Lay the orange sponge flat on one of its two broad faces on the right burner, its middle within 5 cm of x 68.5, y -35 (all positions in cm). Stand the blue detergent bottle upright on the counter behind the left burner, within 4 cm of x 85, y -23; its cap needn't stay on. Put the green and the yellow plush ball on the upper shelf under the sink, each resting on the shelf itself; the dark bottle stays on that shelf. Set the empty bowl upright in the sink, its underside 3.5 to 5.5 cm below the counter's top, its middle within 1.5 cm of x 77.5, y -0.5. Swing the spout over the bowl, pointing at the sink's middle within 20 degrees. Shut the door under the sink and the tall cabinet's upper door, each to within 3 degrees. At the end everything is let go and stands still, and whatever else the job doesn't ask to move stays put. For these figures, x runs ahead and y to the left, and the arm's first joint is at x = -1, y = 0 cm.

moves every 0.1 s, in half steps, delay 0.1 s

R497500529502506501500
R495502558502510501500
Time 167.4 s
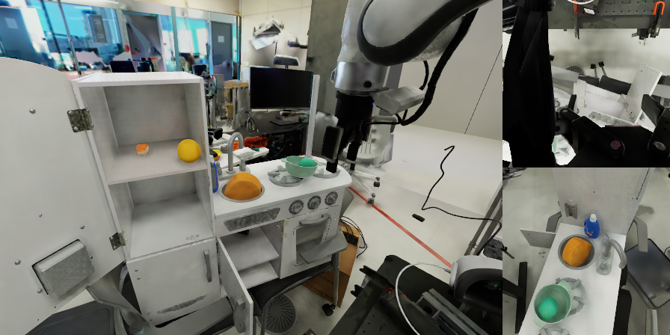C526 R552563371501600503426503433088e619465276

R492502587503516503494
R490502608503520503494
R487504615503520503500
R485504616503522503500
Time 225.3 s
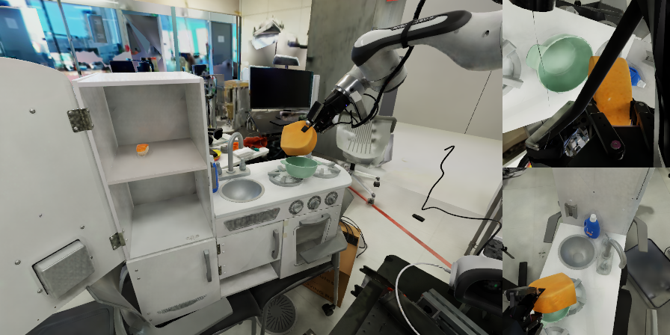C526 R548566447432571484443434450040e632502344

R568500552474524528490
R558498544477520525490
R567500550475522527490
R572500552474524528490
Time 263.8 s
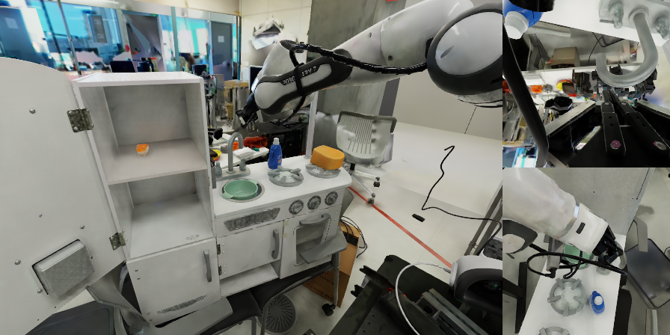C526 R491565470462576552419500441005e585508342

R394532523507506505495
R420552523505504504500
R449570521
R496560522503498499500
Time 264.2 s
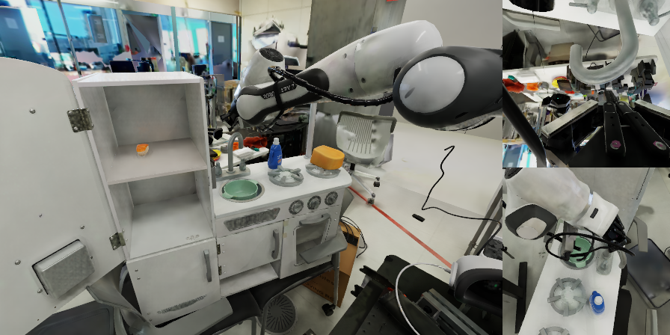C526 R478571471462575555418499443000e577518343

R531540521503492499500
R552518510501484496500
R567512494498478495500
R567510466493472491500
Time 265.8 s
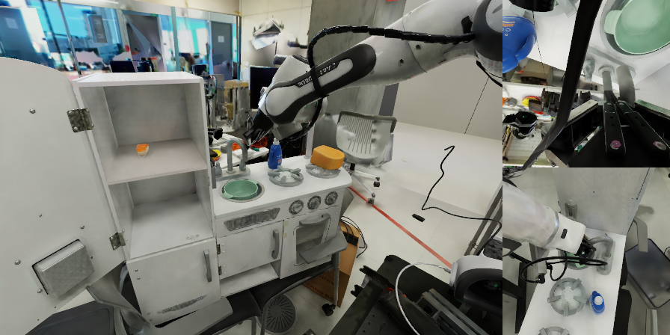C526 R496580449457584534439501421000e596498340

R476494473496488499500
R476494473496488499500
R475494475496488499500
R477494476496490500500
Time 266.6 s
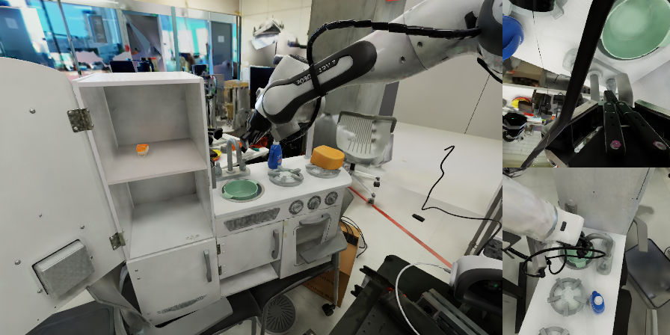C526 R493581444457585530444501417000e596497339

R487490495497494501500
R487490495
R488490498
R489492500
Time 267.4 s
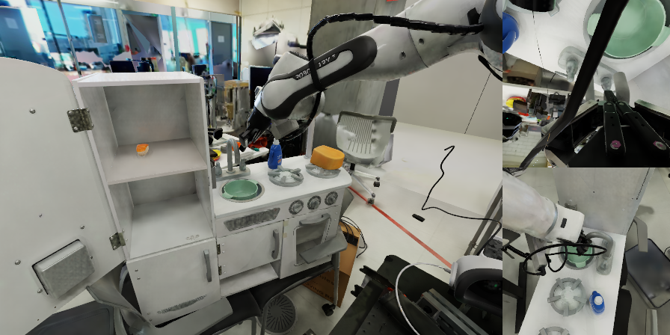C526 R492579443456585528446500416000e596497339

R496504505
R496506505
R498506506
R499506504
R499504504
R499502504
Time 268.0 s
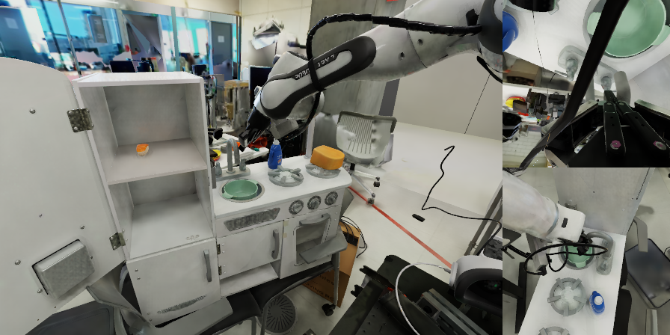C526 R491579443456585528446500416000e595497339

hold
hold
hold
hold
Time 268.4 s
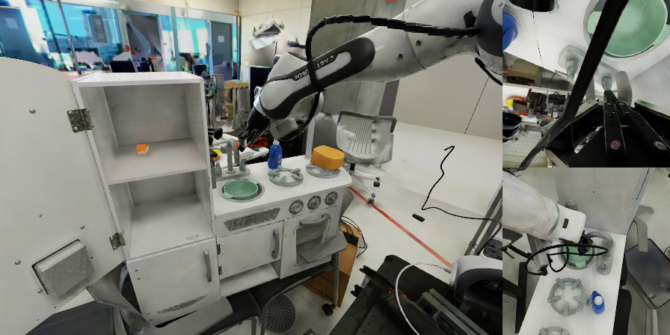C526 R491579444455585528446500416000e596496339

hold
R516474491
R530446484499502502500
R547416452493512508516
R564394418484520513516
R569388379476528517529
R562422391482524508519
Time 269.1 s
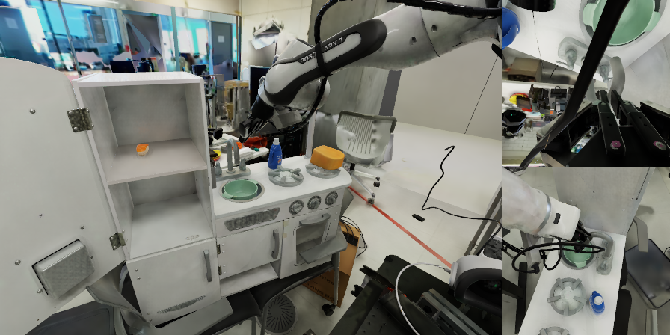C526 R493568442450582528442492419014e599492335

R561432376480528507515
R539436367477532510522
R523426354473536513514
R504418351475538514524
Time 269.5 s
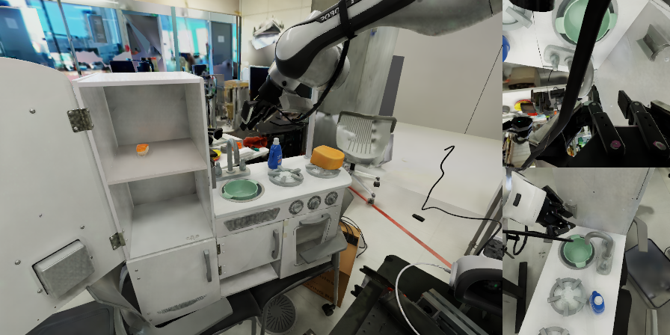C526 R495552425445580525433476430041e604479321

R492418351476538512514
R484422354476538512521
R480428359477538510514
R472432369476538512519
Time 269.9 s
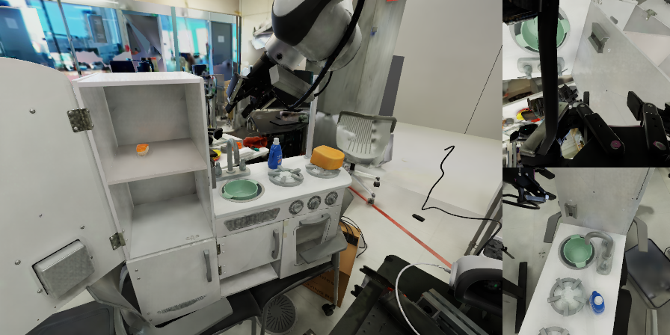C526 R487537406440576524427460445061e603471305

R465436375476540512513
R462450395477536510516
R461462412479534509510
R462474427480530507507
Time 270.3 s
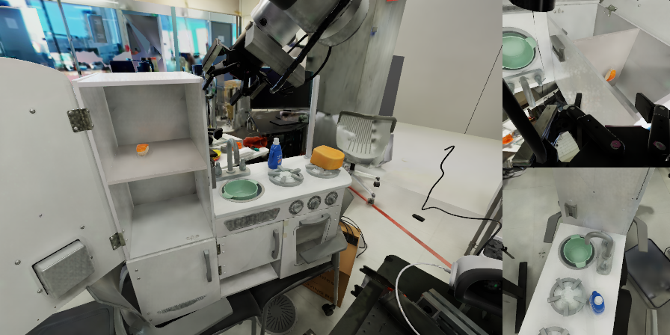C526 R477524389437573525424448461081e602468293

R478488451485524505500
R470490461487524506500
R457486466487526506500
R441480464488528508500
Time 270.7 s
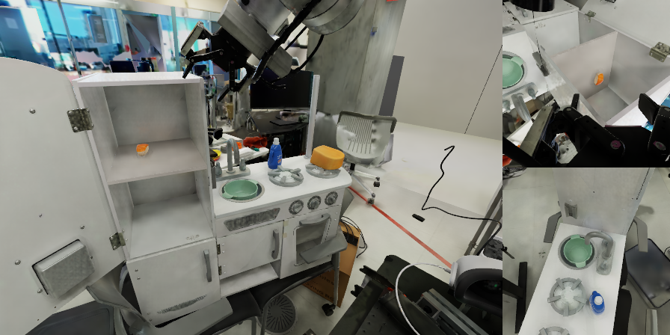C526 R471521382436573525423442474081e601467290

R445482470490522509500
R435484475489520513506
R428486481486520514506
R415486482485522516505
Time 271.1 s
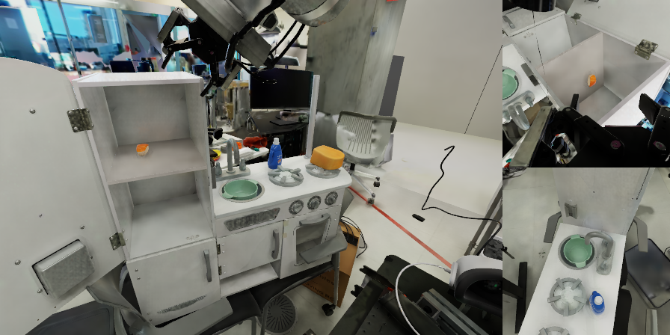C526 R462517376436572528423437485088e600468292

R427492484486518514500
R422492487486518514500
R416490489486520514500
R406486487485522516500
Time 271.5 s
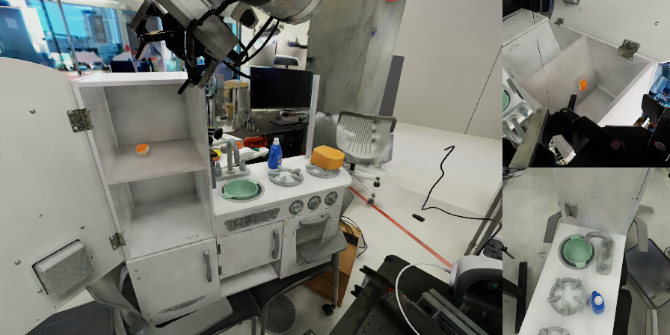C526 R451514373435570529426433496088e596470298

R419492488486518514500
R416492489486516514500
R416490491486518514500
R406488489486522514500
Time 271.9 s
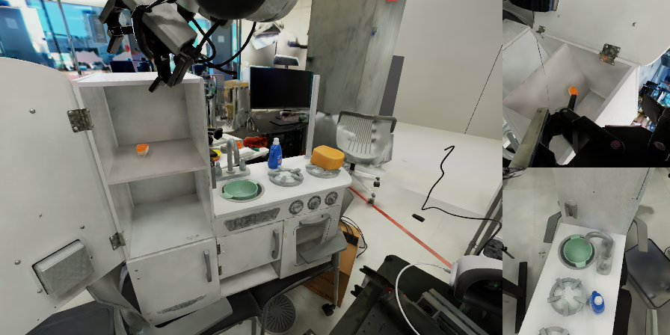C526 R439512370432567531431428506088e590474304

R423492489487518510500
R417498491488516508500
R413500496488514508500
R404500499488516508500
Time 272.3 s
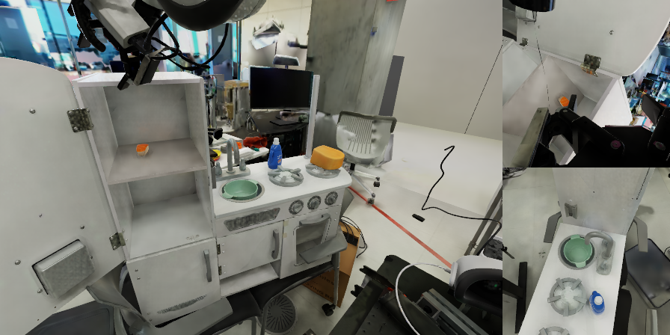C526 R429511367431565532435425514088e583478307

R419504503491512507500
R414512507494510504500
R411518513497506503500
R405520517497506501500
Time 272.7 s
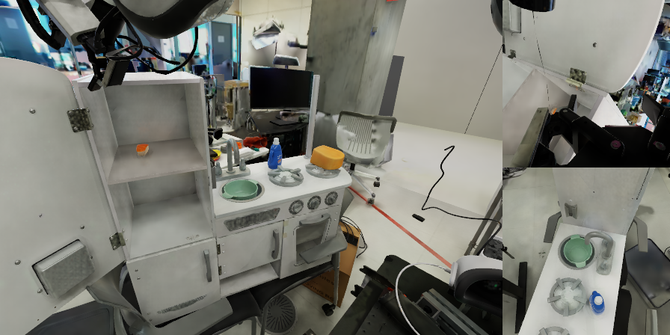C526 R418511366431565532438424519088e573485310

R417518515
R429522505
R446522496499506504500
R461522491499506502500
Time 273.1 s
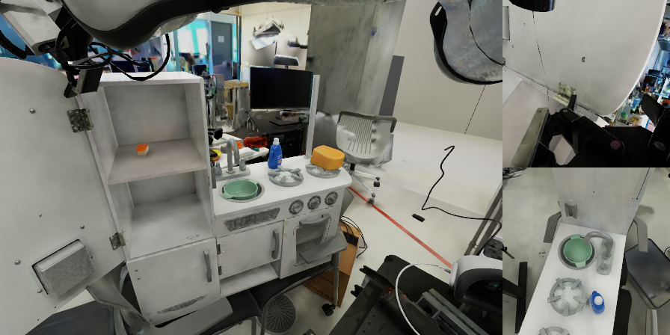C526 R406515365431565532438424520088e562495311

R471518491
R480514492
R484512496
R487512499
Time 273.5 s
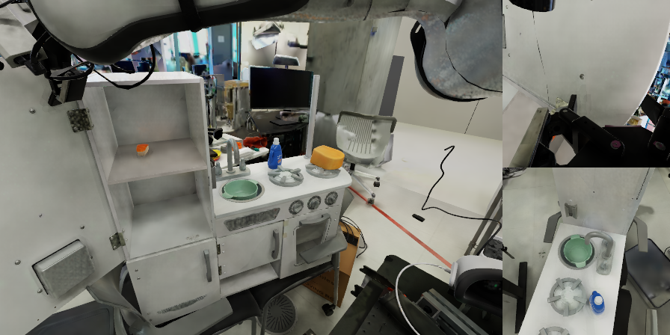C526 R401517361431565532438424520088e558499310

R489514500
R489514500
R490514498
R493512502
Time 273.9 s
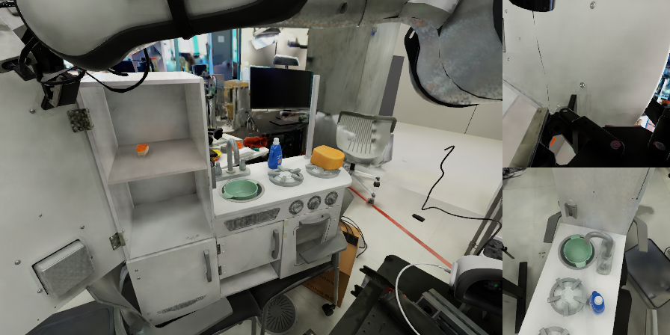C526 R400518360431565532438424520088e557500309

R498508506
R500506511
R502504511
R502504511
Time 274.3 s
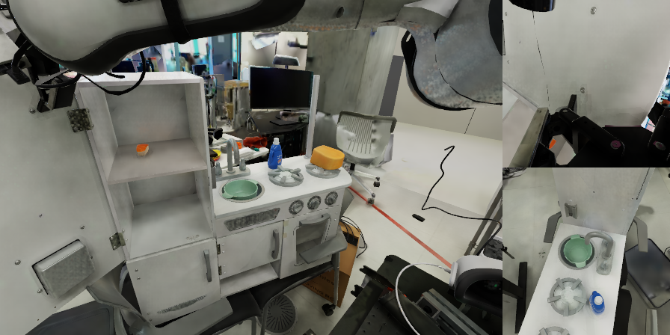C526 R399519359431564532438424520088e556501309

R503506510
R502506507
R500504504
hold
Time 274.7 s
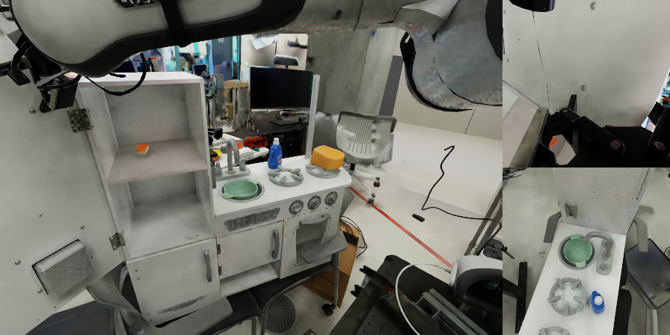C526 R399519360431565534439424521088e556501309

hold
hold
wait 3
R507504488
R514506480
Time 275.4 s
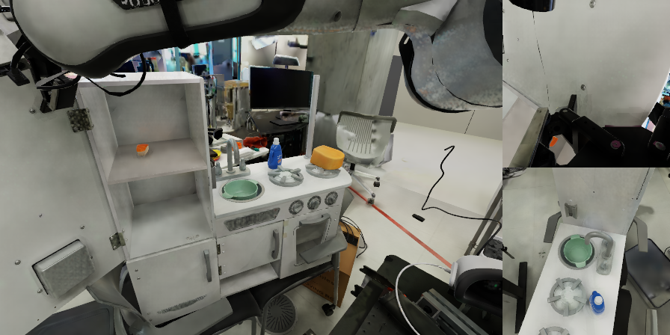C526 R399519360431565534439424522088e556501309

R533504464507488492500
R555502448515478482500
R576494444525468475500
R593490442529462470500
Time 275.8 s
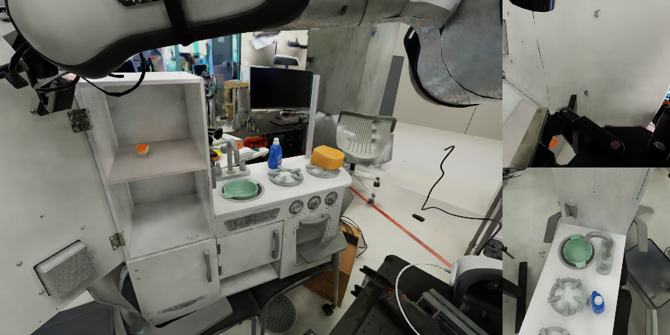C526 R401519355432566532435426514088e559497309

R612494449530462467500
R625498461531462465500
R635504473530462462500
R641506484530462462500
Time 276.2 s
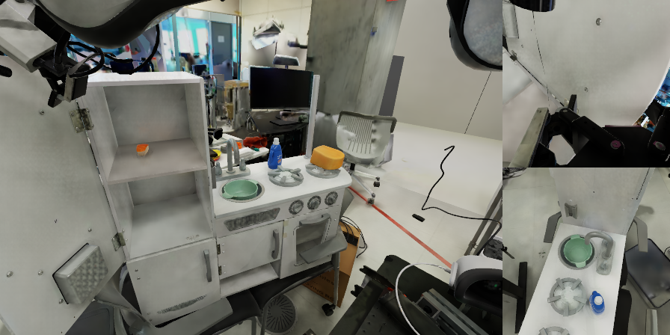C526 R411516350435570530425435491088e568487307

R616512489522472470500
R616512500522474472500
R617512507522472472500
R602512508518476475500
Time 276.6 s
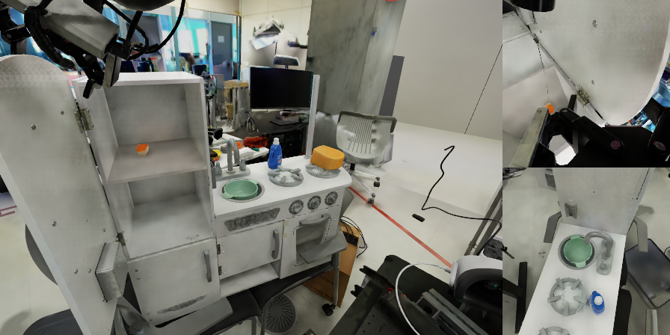C526 R423515350440574529420445475088e577480305

R605508522520476476500
R607506529521474474500
R597508527518476477500
R594506541520474476500
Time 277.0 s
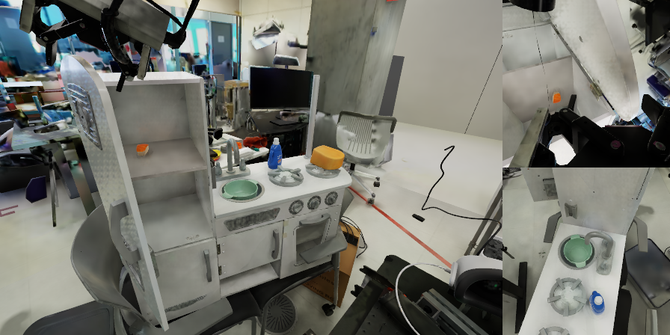C526 R435514354445578529419458459088e585476303

R592504551523472475500
R579506546519476478500
R570502557520474476500
R563502565521472474500
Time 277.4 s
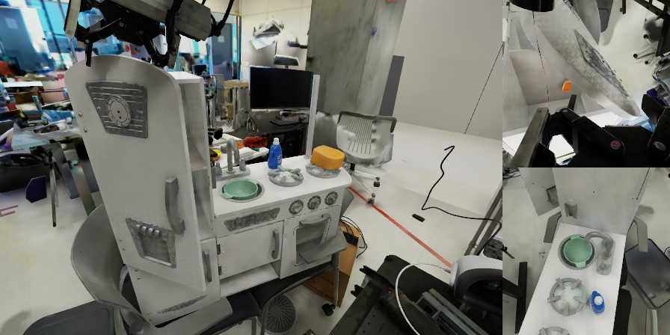C526 R444513363450581531421472446088e589474302

R550500558518476477500
R538494568517474479500
R524492571517474479500
R514494574518474481500
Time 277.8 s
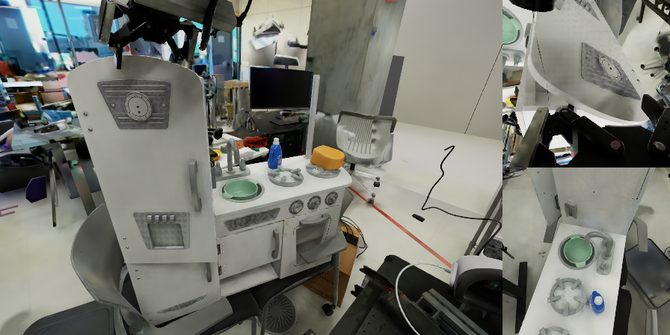C526 R451512372456583533425486435088e589474304

R505498558512480485500
R499500551511482489500
R496500543509482488500
R493498540511484489500
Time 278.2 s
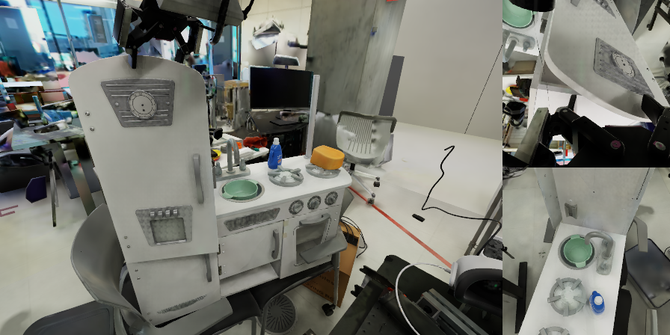C526 R452512380459584535430495429088e587477309

R491498535508484490500
R491498529507486492500
R492498527507488492500
R492498525507488492500
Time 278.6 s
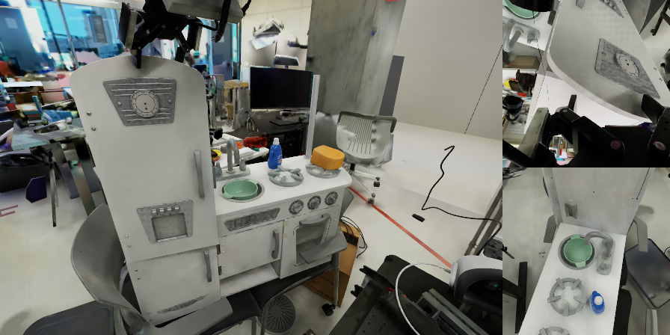C526 R451511384460585535433499426088e585479311

R493498523507488492500
R493498523507490494500
R495500517506492496500
R497500514504492495500
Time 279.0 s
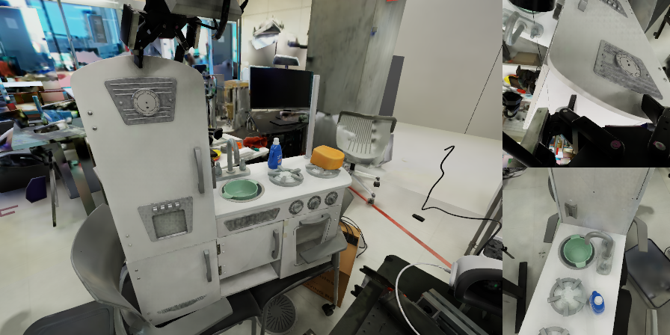C526 R451511387461585536436502424088e583481313

R497502507503494497500
R498500506503494497500
R499500504503496497500
R499500504503496497500
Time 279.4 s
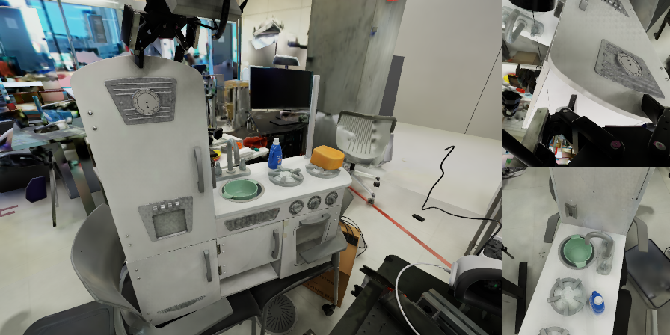C526 R450511388461585535436503423088e582482314

hold
hold
hold
hold
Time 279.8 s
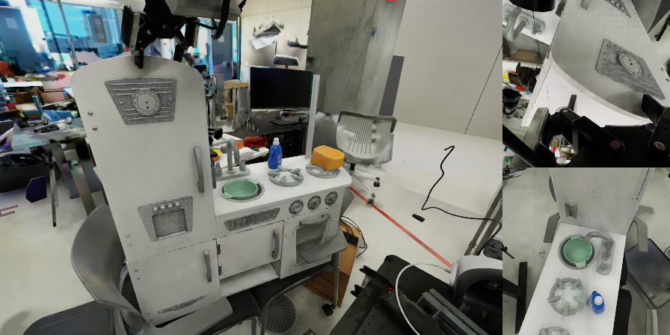C526 R450511388461585536437505422088e582482314

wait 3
R511478487
R521456474
R536424456
R550398438
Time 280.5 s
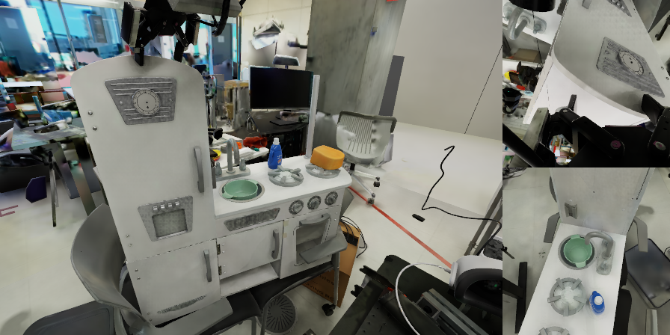C526 R451507387461585537437505422088e583481312

R545418445
R537448461
R525484480
R516506491
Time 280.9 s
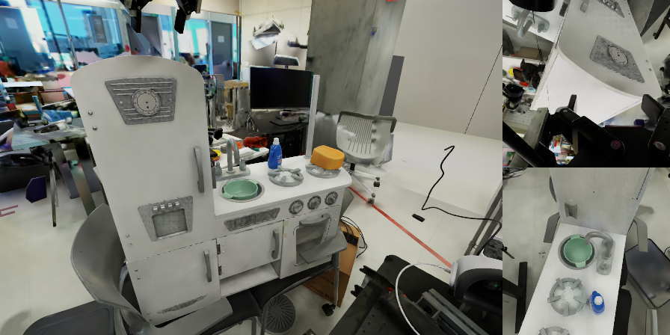C526 R455495381461584538437506422088e585478308

R512514496
R511514494
R509510493
R507504494
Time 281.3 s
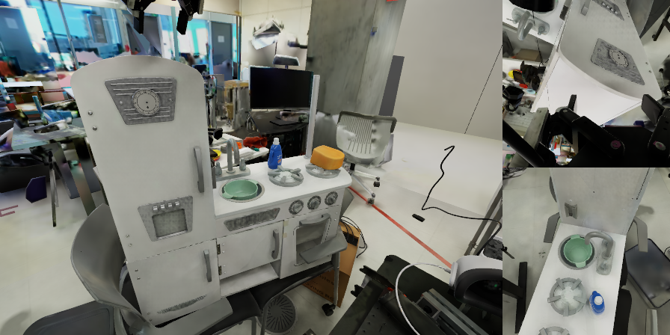C526 R456497381462585535437504422088e586477308

R505498493
R502494494
R501492498
R499494502
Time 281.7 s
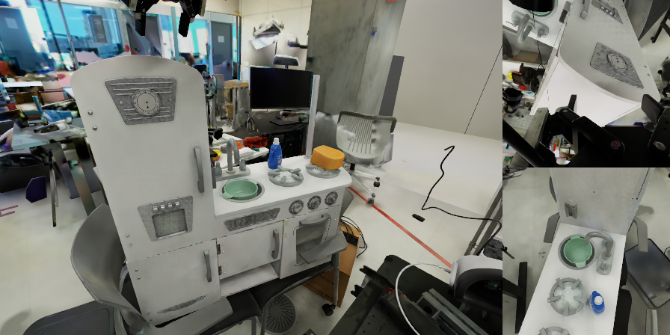C526 R457497380462585535438505422088e587477308

R499498504
R498500506
R497502503
hold
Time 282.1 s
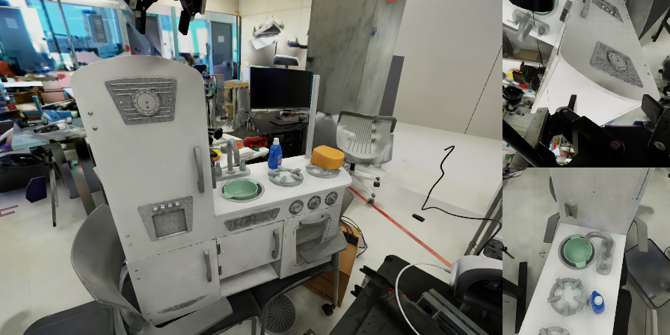C526 R457497380462585536438505422088e587476307

hold
hold
hold
hold
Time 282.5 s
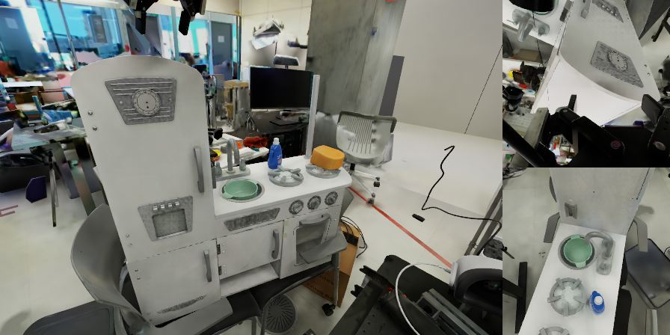C526 R457497380462585536438505422088e587476307

hold
hold
hold
hold
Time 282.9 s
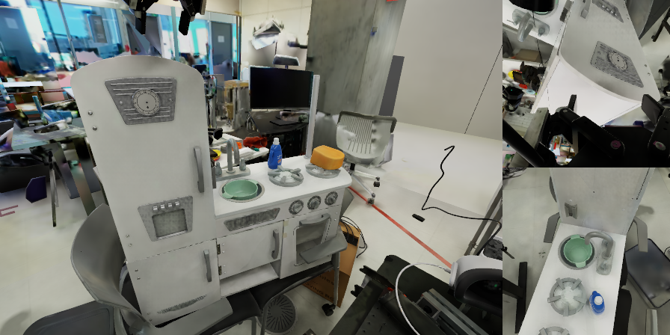C526 R457497380462585536438505422088e587476307

hold
hold
hold
hold
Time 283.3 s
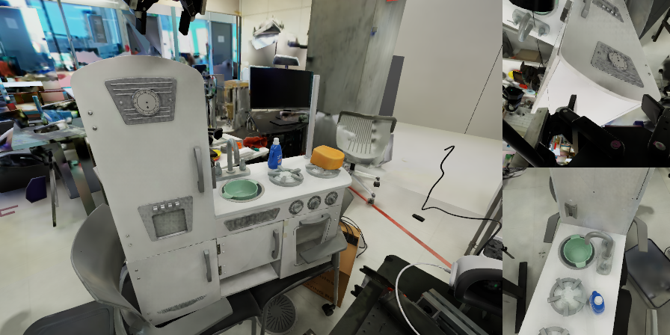C526 R457497380462585536438505422088e587476307

done
